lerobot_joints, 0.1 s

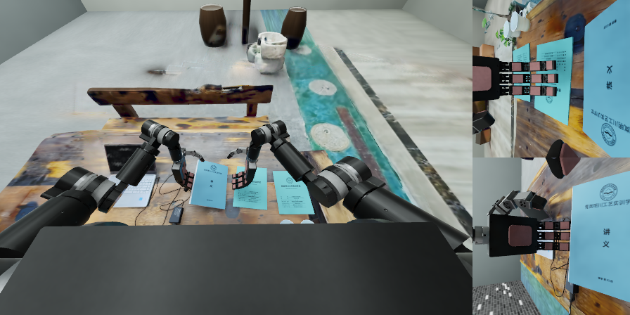R joints 155 -111 -114 -24 16 89 119, 555 41 222, 75 38 -54, -66 37 -66, 117, tips -37 85 166, 68 207 223, 65 234 199, 63 254 167. L joints 32 84 130 56 -28 -107 64, 558 197 189, 77 -29 -56, 62 17 76, 117, tips -32 -92 165, 57 -216 209, 52 -241 183, 50 -260 151. Torso joints 16. Base. Camera 112 2 963, 55 0 -84, -1 -100 0
{"right_j1.pos": 154.7, "right_j2.pos": -111.0, "right_j3.pos": -113.9, "right_j4.pos": -24.2, "right_j5.pos": 16.1, "right_j6.pos": 88.6, "right_j7.pos": 119.1, "right_grip.pos": 100, "right_thumb_x.pos": -37.1, "right_thumb_y.pos": 84.7, "right_thumb_z.pos": 166.4, "right_index_x.pos": 67.7, "right_index_y.pos": 206.6, "right_index_z.pos": 223.5, "right_middle_x.pos": 65.2, "right_middle_y.pos": 234.3, "right_middle_z.pos": 198.9, "right_ring_x.pos": 63.3, "right_ring_y.pos": 254.2, "right_ring_z.pos": 167.4, "left_j1.pos": 31.6, "left_j2.pos": 83.9, "left_j3.pos": 130.3, "left_j4.pos": 55.6, "left_j5.pos": -28.2, "left_j6.pos": -106.9, "left_j7.pos": 64.4, "left_grip.pos": 96, "left_thumb_x.pos": -32.2, "left_thumb_y.pos": -91.7, "left_thumb_z.pos": 164.6, "left_index_x.pos": 56.6, "left_index_y.pos": -215.7, "left_index_z.pos": 209.5, "left_middle_x.pos": 51.8, "left_middle_y.pos": -241.1, "left_middle_z.pos": 183.3, "left_ring_x.pos": 50.4, "left_ring_y.pos": -259.8, "left_ring_z.pos": 151.5, "t1.pos": 15.7, "forward.pos": 0.0, "left.pos": 0.0, "turn_left.pos": 0.0}

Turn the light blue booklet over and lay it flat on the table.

{"right_j1.pos": 154.7, "right_j2.pos": -111.0, "right_j3.pos": -113.9, "right_j4.pos": -24.2, "right_j5.pos": 16.1, "right_j6.pos": 88.6, "right_j7.pos": 119.1, "right_grip.pos": 100, "right_thumb_x.pos": -37.1, "right_thumb_y.pos": 84.8, "right_thumb_z.pos": 166.1, "right_index_x.pos": 68.0, "right_index_y.pos": 206.6, "right_index_z.pos": 223.4, "right_middle_x.pos": 65.3, "right_middle_y.pos": 234.3, "right_middle_z.pos": 198.8, "right_ring_x.pos": 63.4, "right_ring_y.pos": 254.2, "right_ring_z.pos": 167.4, "left_j1.pos": 31.3, "left_j2.pos": 84.7, "left_j3.pos": 131.1, "left_j4.pos": 54.4, "left_j5.pos": -27.4, "left_j6.pos": -106.6, "left_j7.pos": 64.1, "left_grip.pos": 96, "left_thumb_x.pos": -32.4, "left_thumb_y.pos": -91.7, "left_thumb_z.pos": 164.4, "left_index_x.pos": 56.6, "left_index_y.pos": -215.3, "left_index_z.pos": 209.1, "left_middle_x.pos": 52.0, "left_middle_y.pos": -241.0, "left_middle_z.pos": 183.2, "left_ring_x.pos": 49.8, "left_ring_y.pos": -259.9, "left_ring_z.pos": 151.6, "t1.pos": 15.7, "forward.pos": 0.0, "left.pos": 0.0, "turn_left.pos": 0.0}
